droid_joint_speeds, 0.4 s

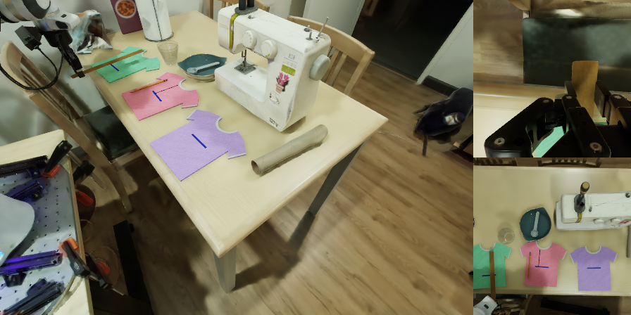R joints 64 36 4 -108 -5 145 58, 237 585 54, 1 0 -100, -24 97 0, 25. Camera 351 -428 552, 32 53 -78, 86 -50 1

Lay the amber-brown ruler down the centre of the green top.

[0.01, 0.12, 0.02, 0.18, 0.00, -0.08, -0.01, 1.00]
